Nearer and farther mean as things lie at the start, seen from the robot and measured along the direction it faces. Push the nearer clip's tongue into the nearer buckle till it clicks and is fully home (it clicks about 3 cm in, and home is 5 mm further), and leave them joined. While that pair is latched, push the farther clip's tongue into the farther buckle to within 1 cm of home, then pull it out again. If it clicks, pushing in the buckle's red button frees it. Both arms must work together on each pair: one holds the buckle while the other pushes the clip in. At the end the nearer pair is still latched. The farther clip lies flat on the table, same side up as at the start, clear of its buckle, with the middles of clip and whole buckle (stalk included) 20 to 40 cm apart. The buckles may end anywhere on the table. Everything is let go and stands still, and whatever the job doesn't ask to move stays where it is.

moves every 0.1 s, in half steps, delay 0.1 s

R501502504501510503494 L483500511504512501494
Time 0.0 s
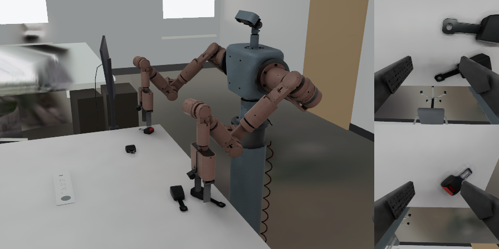C520 R443693787500600500465500593081e478660821 L514696591500600498467502595083e546662628

R505506508502520505494 L464500523508524507494
R507510517503534510500 L444502550514546514500
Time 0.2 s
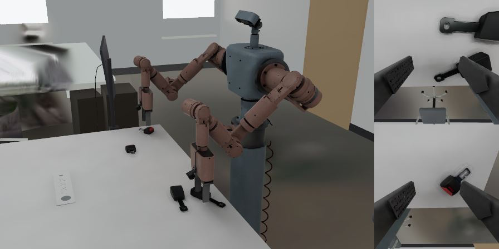C520 R442692787498600500467499595079e478660821 L514697591500600499470501596080e546662628

R506514524503546514500e518518526 L428502570519562518500
R509516527504554518500e510502565 L443502588520570522500
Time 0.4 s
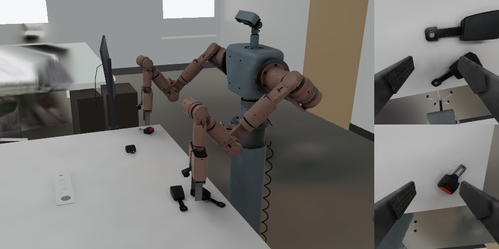C520 R442693790493600502485497599077e480662823 L506697598495600506493493600078e546662629

R509516533503554520500 L465502598518574528500e521524507
R507514534502550518500 L486504603514572531500e536540511
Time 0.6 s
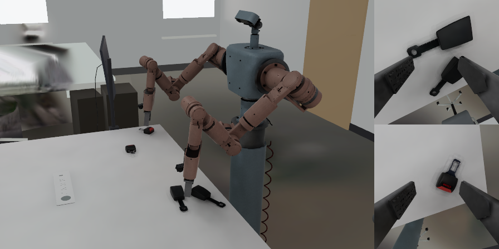C520 R443694792486599505507496600077e480659831 L500697607489598515521487597078e546662631

R509514546502552518500e455310665 L499504604512570532500
R508510541501540515500e469336610 L502504582510552525500
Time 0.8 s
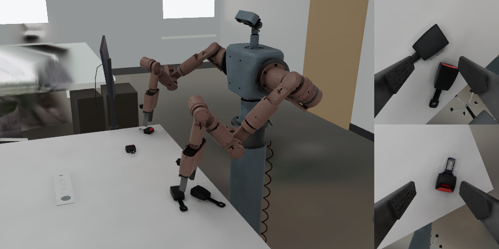C520 R443695793482598506521498598077e477651843 L499697615485596522541486590078e549665631

R506506536500530511500e484378562 L502504560508534520500
R501502520502512505500 L501500528503516510500e506504525
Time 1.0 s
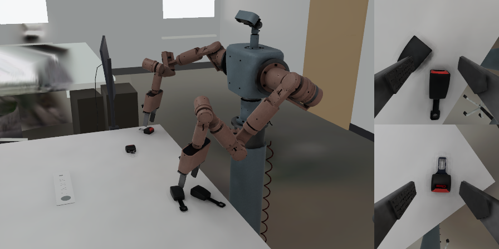C520 R444696798477597510539500592077e474632856 L500698625481593530563489576078e552669635

L498498512e502502505
L496498499
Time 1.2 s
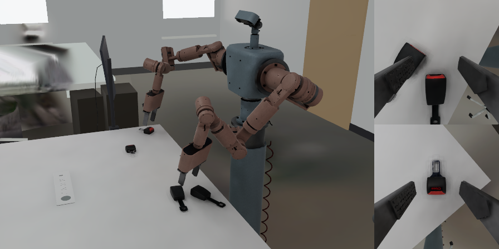C520 R444696800476596511542500591077e473627859 L500698628480592532567489574078e552669638

R503504497
R503504497
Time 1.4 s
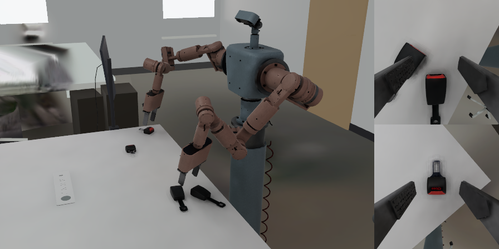C520 R444696799476596511542500591077e473627858 L500698628480593532567489573078e553669637

hold
hold
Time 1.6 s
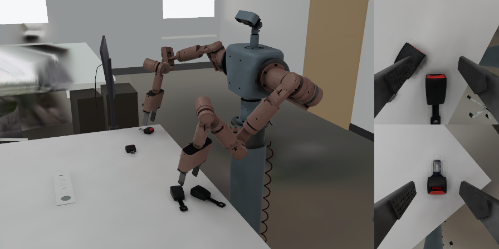C520 R444696799476596511542500591077e473627858 L500698628480593532567489573078e553669637

hold
R500504500 L506504496502500501493
R500510500 L510508491500500500493
R500512500 L512510490e496494528
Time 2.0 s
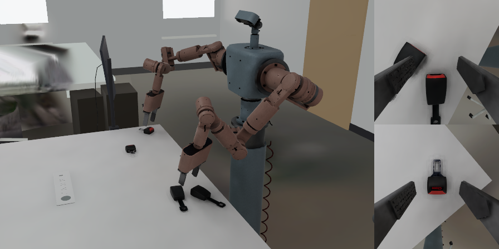C520 R444697799476596511542500591077e473627858 L500698628480592532567489573073e553669638

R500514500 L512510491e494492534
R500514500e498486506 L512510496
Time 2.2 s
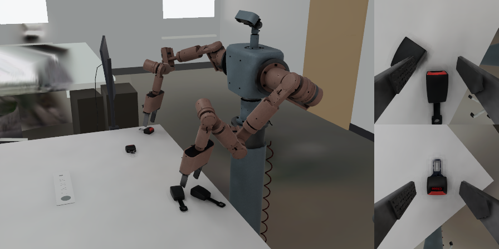C520 R444698799476596511542500591077e473627858 L502700626480593532567490573072e553669639

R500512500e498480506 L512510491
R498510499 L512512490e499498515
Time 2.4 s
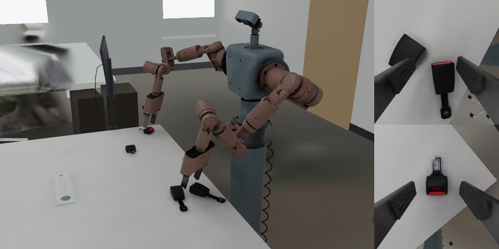C520 R444700799476596511542500591077e473627858 L503701626479592532567489573072e552668641

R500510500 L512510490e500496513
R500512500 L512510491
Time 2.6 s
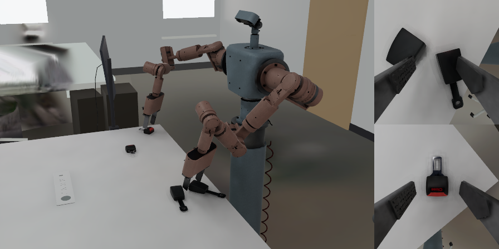C520 R444701799476596511542500591077e473626859 L505702624480593532567489573072e553668642

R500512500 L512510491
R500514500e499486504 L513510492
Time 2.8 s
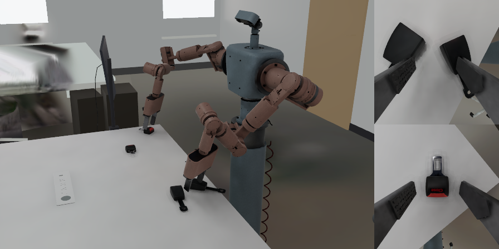C520 R444701799476596511542500591077e473626859 L505703624480592532567489573072e553668643

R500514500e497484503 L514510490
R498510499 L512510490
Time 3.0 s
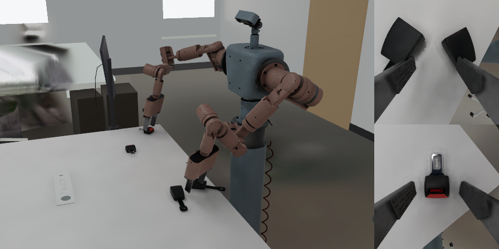C520 R444703799476596511542500591077e473625859 L507704623480592533567489573072e553668643

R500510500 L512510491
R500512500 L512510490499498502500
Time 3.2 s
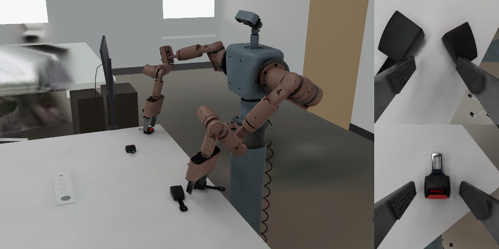C520 R444704799476596511542500591077e473625859 L508705622480592533567488573072e553669643

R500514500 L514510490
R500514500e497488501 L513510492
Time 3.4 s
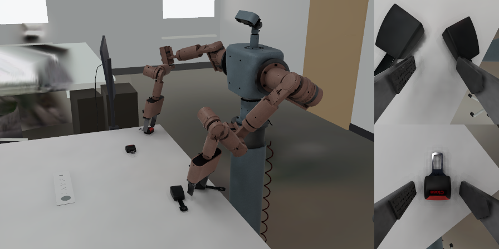C520 R444706799476596511542500591077e473625859 L509706620480592533567488573072e553669643

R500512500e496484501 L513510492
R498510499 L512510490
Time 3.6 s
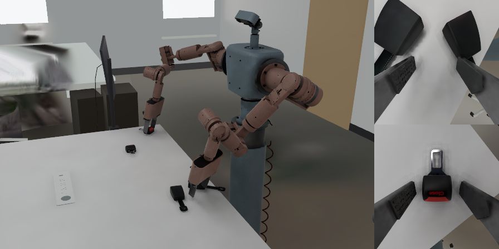C520 R444707799476596511542500591077e473624859 L511707619480592533567488573072e554669643

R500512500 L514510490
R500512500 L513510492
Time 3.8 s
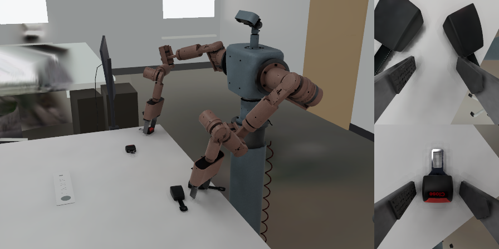C520 R444708799476596511542500591077e473624859 L512708618480592533567488573072e554669644

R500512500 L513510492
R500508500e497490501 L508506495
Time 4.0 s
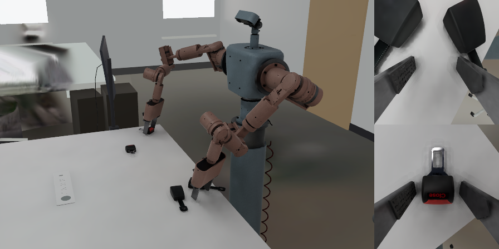C520 R444709799476596511542500591077e473624859 L513709617480592533567488573072e554669644

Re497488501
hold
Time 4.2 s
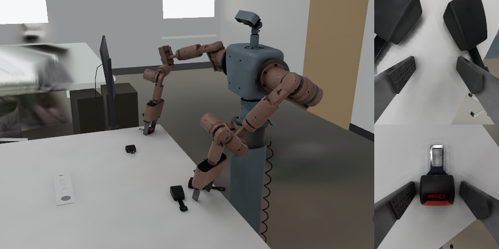C520 R444710799476596511542500591077e473624859 L514710617480592533567488573072e554669644

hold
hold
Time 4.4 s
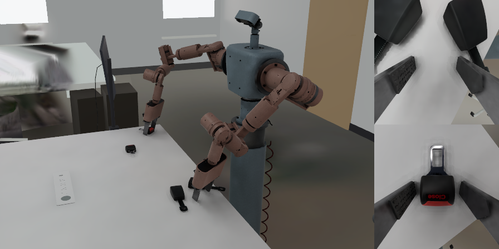C520 R444710799476596511542500591077e472623859 L514710617480592533567488573072e554669644

R500500500501500503500 L496490501498500499500
R502498501502500505500 L490480498496500499500
R503498499504500508500 L478466501491496497500
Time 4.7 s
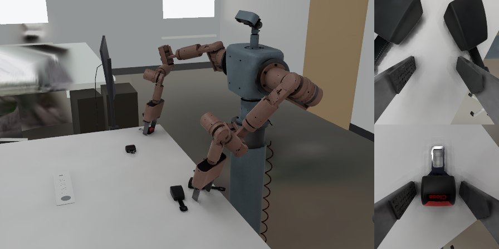C520 R444710799475596511542500591077e472623858 L513709617481593532567488574072e554669644

R501498498505500510500 L467454503487492495500
R501496498505498515500e487488483 L458456521482482491505
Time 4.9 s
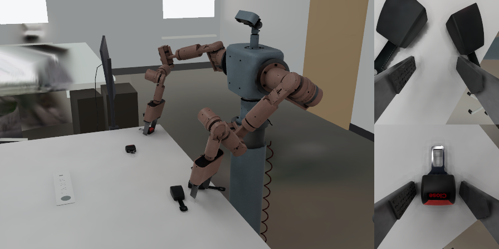C520 R444710799473596512542500591077e472623858 L512706617482594530565489575072e553668643

R501496498507498517500e485486477 L454462539481470487505
R499494497508498518500 L467480562483468488500
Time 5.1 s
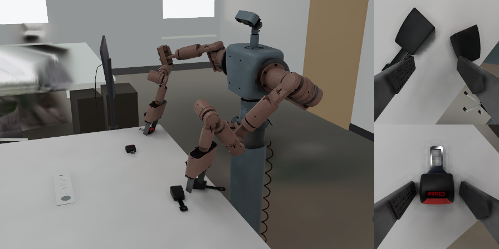C520 R445710799469594514542500591077e471623856 L507701618483596523558491581074e551667642

R501494496508498518500 L481496576484466486500
R501496498505498515500 L491504573487470489500
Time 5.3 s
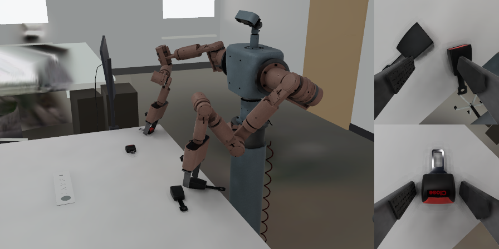C520 R444710799463592517542500591077e470622854 L503698624485598515546494589076e551668642

R496492499506498513500 L492506563488474491500
R497494497505500510500 L496506547492480493500
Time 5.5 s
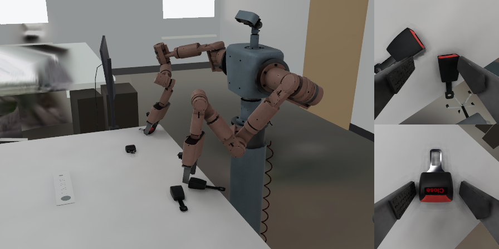C520 R445709799458589519542500591077e467618849 L501698633488599507531497595076e553669643

R499496496504498508500 L497502533494488494500
Re491482484 L498500516497494497500
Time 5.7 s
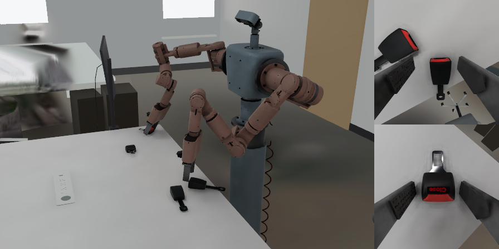C520 R445709799456587521542500591077e465616846 L501699637490599504524499597076e553670644

R499496497 L499500504
hold
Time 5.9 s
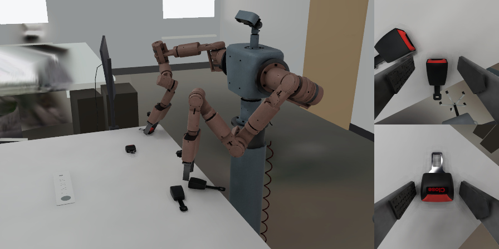C520 R445709799455587521542500591077e464615845 L501699639491600503522499597076e552669644

hold
hold
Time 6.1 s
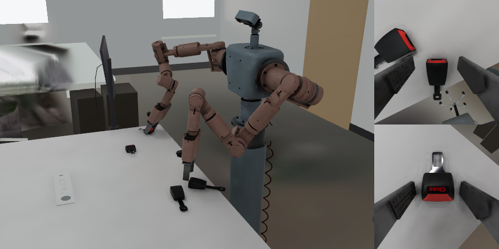C520 R445709799455587521542500591077e464615845 L501699639491600503522499597076e552669644

hold
hold
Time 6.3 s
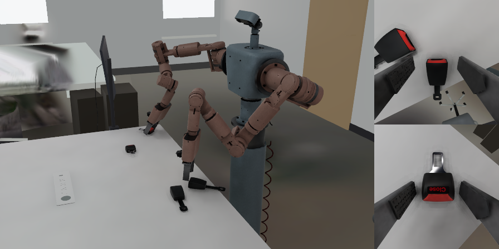C520 R445709799454587521542500591077e464615845 L501699639491600503522499597076e552669644

L506506500
L511512498
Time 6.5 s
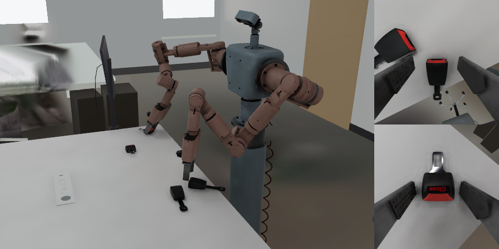C520 R445709798454586521542500591077e464615845 L501699639491600503523499597076e553670644

R500500500 L514514497499500497500
Re494482494 L516514497e509512463
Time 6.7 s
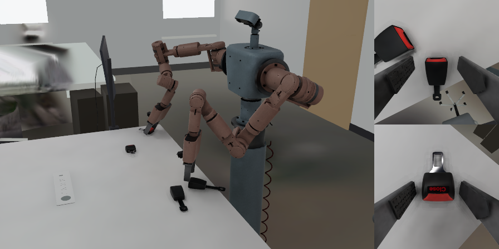C520 R445709798454586521542500591077e464614844 L502700639491600503523499597076e554671643

R499502502e495476492 L513514498499500496500e510512455
L515516493
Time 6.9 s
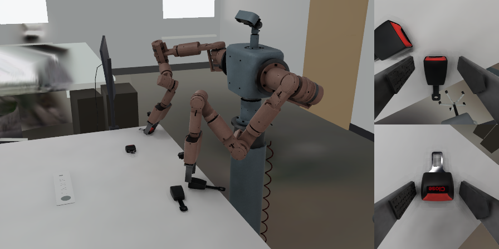C520 R445709799454586521542500591077e464613844 L503702639492600503522499598076e555672641

L515514493
L514514497499500497500
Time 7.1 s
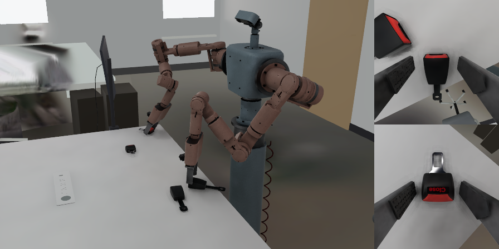C520 R445709799454586521542500591077e464612843 L505703638493600502523499597076e556673638

Re493476489 L514514497e510508467
Re494474487 L514514497499498497500e510508461
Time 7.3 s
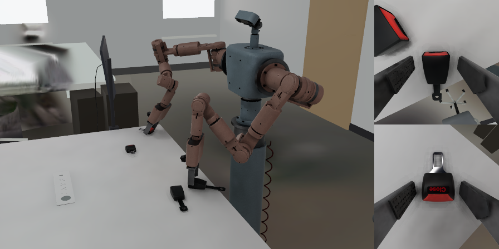C520 R445709799454586521542500591077e463612843 L506704638494600502523499597076e557674637

L515516493
L514514497499500497500
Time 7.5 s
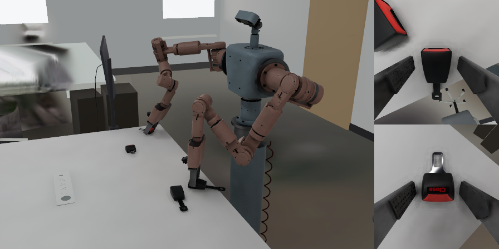C520 R445709799454586521542500591077e463610842 L508706637495600501522500597076e558675634

L515514501e509508499
L513514498499500496500e510508497
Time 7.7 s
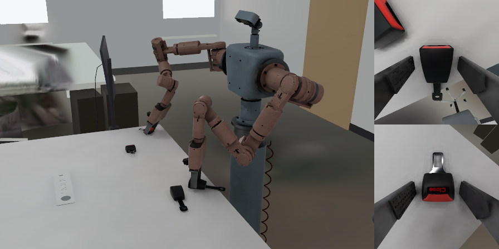C520 R445709799454586521541500591077e463610842 L509707637496600501523500597076e559675636

Re494476487 L515514499e510508495
Re495474485 L515514495
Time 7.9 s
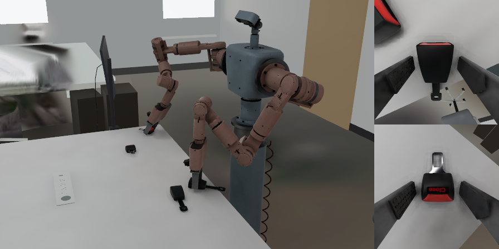C520 R445709799454586521542500591077e463609842 L510709637497600501522499597076e560676637

R498500499 L516514497499498497500
L515514501e511508500
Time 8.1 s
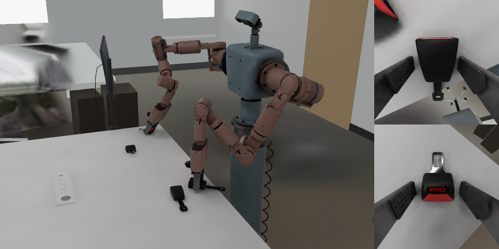C520 R445709799454586521542500591077e462607841 L512710636498600501523500597076e562677639

L508510501e506504489
Re496484492 L504504501e501502485
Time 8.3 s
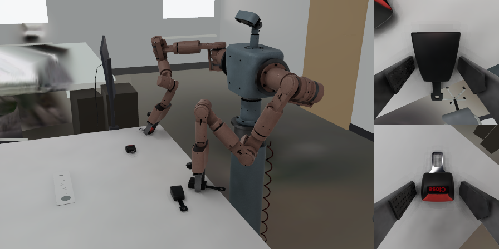C520 R445709799454586521542500591077e462607840 L513711636499600500522500597076e563678640

Re498486493 Le499500485
Le498500482
